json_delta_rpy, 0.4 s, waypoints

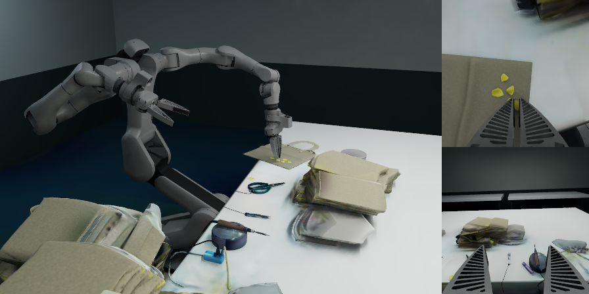R 352 -334 385, 93 0 -38, -1 -100 -3, 119. L 593 285 41, 16 -5 -98, -30 -95 0, 9. Camera 997 -1668 808, -32 88 -34, 94 34 0

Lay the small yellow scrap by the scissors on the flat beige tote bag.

{"left": {"position": {"x": 0.3, "y": 31.4, "z": -3.4}, "rotation": {"roll": 0.1, "pitch": 0.1, "yaw": 0.4}, "grip": 0.03}}
